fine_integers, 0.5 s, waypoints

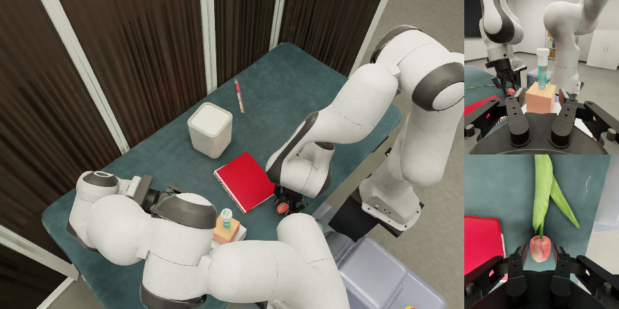R 204 55 29, 1 33 -95, -100 3 0, 42. L 347 347 201, -81 -56 -18, -57 82 1, 56. Camera 1 499 1107, 39 -36 -85, -68 -74 0
20418,5477,2890,-20054,20729,3352,4206,34712,34708,20133,5362,-16869,4288,5595

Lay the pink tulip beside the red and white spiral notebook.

20589,5564,5666,-20175,20835,3081,5734,34705,34720,20124,5363,-16876,4275,5584
